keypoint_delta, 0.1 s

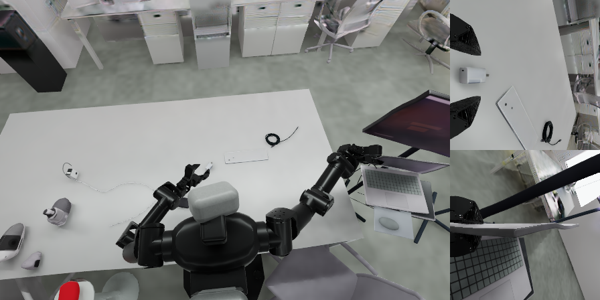R 835 1133 541, 91 41 -5, -17 28 -95, 4. L -153 1307 588, 43 50 76, 87 0 -49, 62. Camera 1415, -1 88 48, 100 2 0

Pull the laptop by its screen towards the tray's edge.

R491500502500499493501497502 L500500500504500498496500502
